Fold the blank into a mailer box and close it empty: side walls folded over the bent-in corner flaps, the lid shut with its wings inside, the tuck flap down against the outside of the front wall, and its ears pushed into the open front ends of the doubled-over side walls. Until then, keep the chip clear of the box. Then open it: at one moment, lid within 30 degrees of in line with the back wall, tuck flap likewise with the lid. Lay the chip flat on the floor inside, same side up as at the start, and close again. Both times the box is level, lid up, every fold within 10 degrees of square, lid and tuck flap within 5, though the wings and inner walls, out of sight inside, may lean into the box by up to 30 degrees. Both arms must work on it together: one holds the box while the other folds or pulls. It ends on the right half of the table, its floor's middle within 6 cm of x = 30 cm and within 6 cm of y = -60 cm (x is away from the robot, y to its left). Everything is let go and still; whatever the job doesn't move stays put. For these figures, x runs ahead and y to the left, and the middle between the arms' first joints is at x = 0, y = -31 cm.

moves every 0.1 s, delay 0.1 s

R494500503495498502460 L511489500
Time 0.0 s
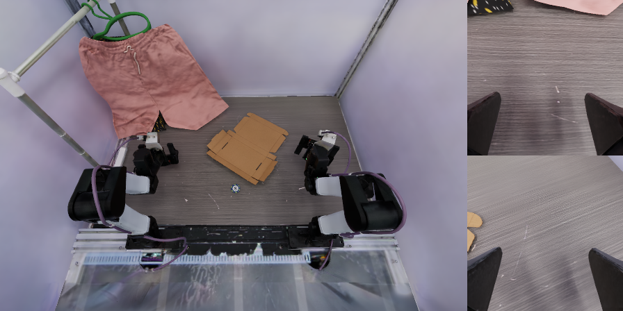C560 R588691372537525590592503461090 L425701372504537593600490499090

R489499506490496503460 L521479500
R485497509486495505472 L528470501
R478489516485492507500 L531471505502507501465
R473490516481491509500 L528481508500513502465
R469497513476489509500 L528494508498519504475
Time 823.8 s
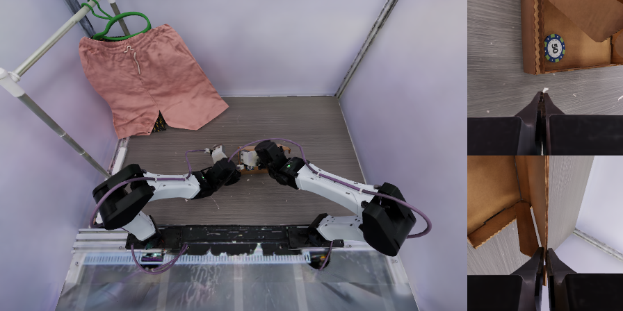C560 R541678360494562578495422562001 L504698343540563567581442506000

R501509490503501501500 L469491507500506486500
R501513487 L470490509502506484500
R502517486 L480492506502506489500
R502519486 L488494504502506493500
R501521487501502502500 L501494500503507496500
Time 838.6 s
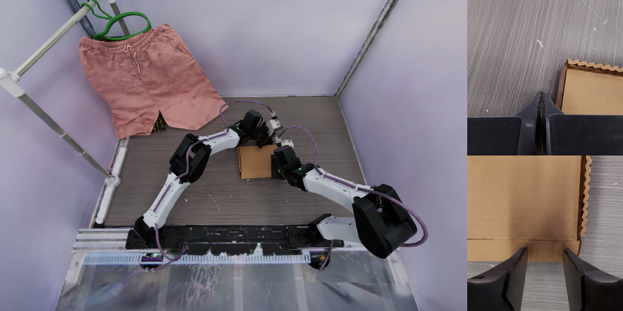C560 R548704347496578563600499508035 L546707386583551521524501403000

R501500500500500499500 L499501499
R501500500501501499500 L499501499
hold
R502501500
R503501499500502498500
R504502499500502498500
R502498494500503498500
R501496487500504499500
R493497483501504499500
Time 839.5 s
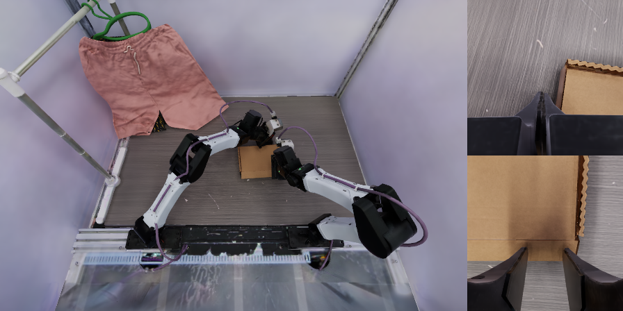C560 R548705347497578563600498507035 L546708386583551521524501403000

R489498481501503500500
R488498484502503501500
R495499489501504500500
R498502493501504500500
R499504496501503500500
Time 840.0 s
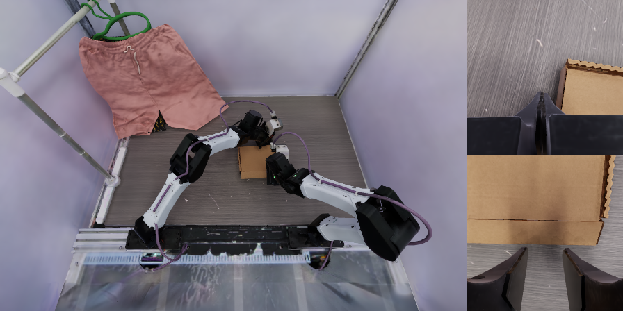C560 R543705342496577564600498508035 L546708386583551521524500403000

R498506497
R497506499
R498505501501501500500
R499505502
R500505502
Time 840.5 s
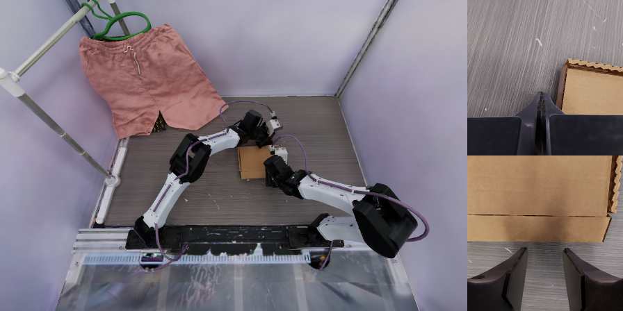C560 R542707340497578563600498508035 L546708385583552521524500403000

R500505502
R500503502501501500500
R500501502
R500499502
R501499502
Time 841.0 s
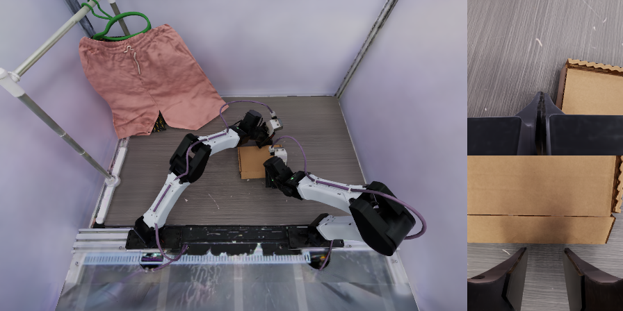C560 R542709340497578563600498508035 L546708385583552521524500403000

hold
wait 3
R501499503
R501499504
R500500506
R499499507
